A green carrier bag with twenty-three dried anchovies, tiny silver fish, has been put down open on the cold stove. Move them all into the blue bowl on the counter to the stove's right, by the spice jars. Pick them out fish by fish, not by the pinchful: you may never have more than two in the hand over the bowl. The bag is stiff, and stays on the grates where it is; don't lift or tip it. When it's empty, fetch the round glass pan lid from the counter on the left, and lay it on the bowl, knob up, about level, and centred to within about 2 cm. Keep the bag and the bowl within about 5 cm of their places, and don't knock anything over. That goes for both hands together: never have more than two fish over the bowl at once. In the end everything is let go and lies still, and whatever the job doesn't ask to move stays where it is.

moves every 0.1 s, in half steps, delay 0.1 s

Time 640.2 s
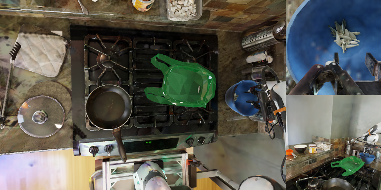C578 R681671246500600502471498596050e591562178

R445400501494518502500
R428432500494518502500
R417456498494518502500
R408476496494518502500
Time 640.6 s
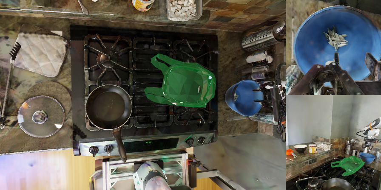C578 R673655249500600503479497598050e584556173

R403486495494518502500
R400492495493520500500
R401496496494520499500
R403498500496520498500
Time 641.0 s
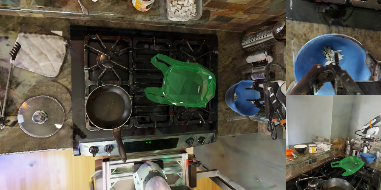C578 R659653250498600501488499599050e577551169

R406498503498520497500
R406500503499518496500
R407498505499518496500
R407500505499518496500
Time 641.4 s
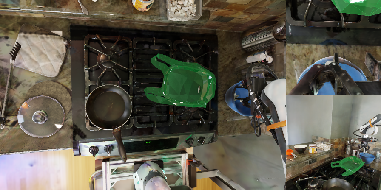C578 R643653251497600500497500600050e571547164

R408500503499520496500
R410506505499520496500
R417508505499518496500
R442506503499514496500
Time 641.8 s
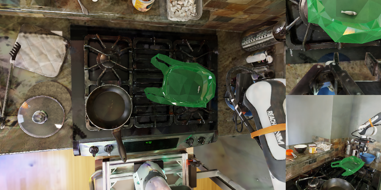C578 R628654252497600501506500600050e566545160

R455510504498512494500
R466512503498512494500
R469514504499510496500
R472512504499510496500
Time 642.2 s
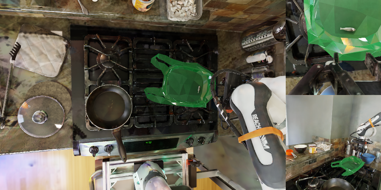C578 R620656253498600500512500599050e564544158

R480508506499508496500
R484506506499506496500
R490506507499504496500
R492506506
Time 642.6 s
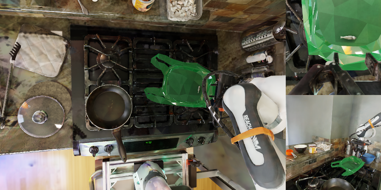C578 R615659253498600500515500599050e563544157

R492508506
R491508508499504496500
R493506507499504496500
R498502508
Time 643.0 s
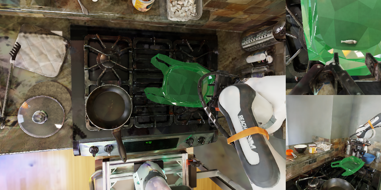C578 R613661253498600500516500599050e563544158

R503498508
R506496506
R507496507
R507496507
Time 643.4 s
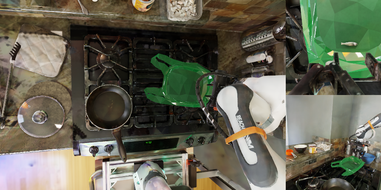C578 R612661253498600500516500599050e563544158

R506496506
R505496504
R505496504
R505496504
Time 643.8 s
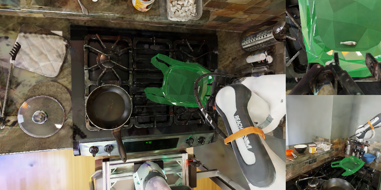C578 R613661253499600500517500599050e563544158

R505498504
R504498502
hold
hold
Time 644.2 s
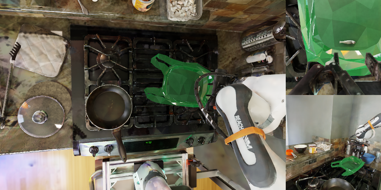C578 R613660254500600500517500599050e563544158

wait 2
R492512503
R483522504
R477546506
R477562506
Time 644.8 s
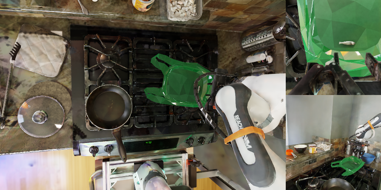C578 R612661254500600500517500599050e563544158

R481562503
R487560502
R491554501
R494540502
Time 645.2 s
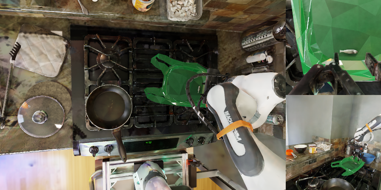C578 R610669255499600499517501599050e564545162

R493536500
R493532500
R492530498
R492530498
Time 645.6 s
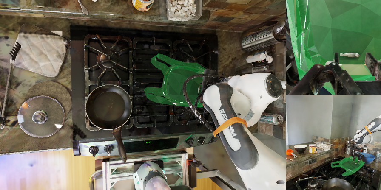C578 R610673255500600499517501599050e565546164

R492526498
R491526501
R492526503
R492524503
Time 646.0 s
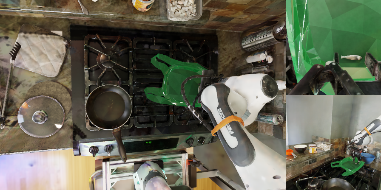C578 R610676255500600499516501599050e565546165

R492520503
R491514501
R491510501
R493508500
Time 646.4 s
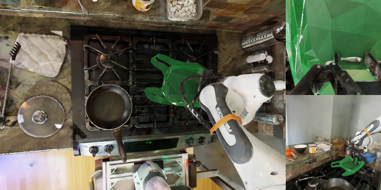C578 R610677255500600499516501599050e566547166

R493508500
R493508500
R493506500
R494504499
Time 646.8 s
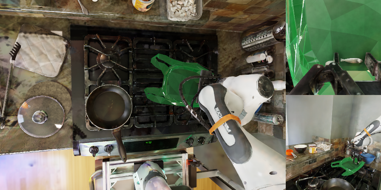C578 R610678255500600500517500599050e565547166

R496504498
hold
hold
hold
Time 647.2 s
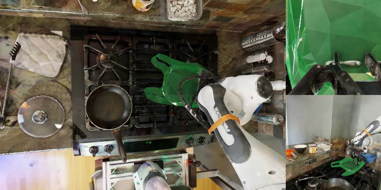C578 R609678255500600500517500599050e565547167

hold
hold
R502500499500502500460
R502500499500502500460
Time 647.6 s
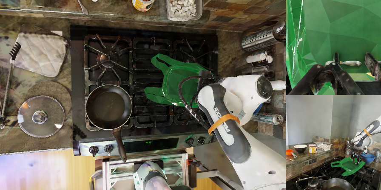C578 R609678255500600500517500598048e565547167

R501500497498502501460
R499502496498500501463
R498502494498500501466
R498502494497500499467
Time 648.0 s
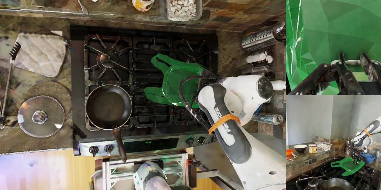C578 R609678256500600501518499598033e565547166

R498502494497500499467
R498504494496500501470
R498504494496500501479
R498502494496500501489
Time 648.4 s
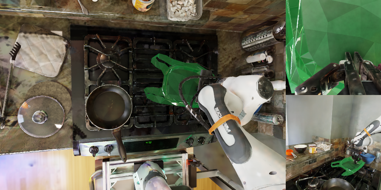C578 R609678256500600501518499598008e565547166

R500500500500500500495
R500500500
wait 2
R500486500
R500470500
R500430500
R500388500498500501500
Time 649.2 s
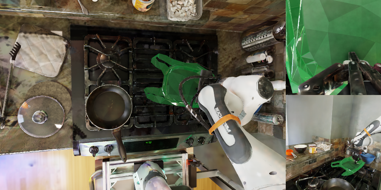C578 R609678255499600501518499598000e565546166

R501370504
R502370506
R502406503
R504444502
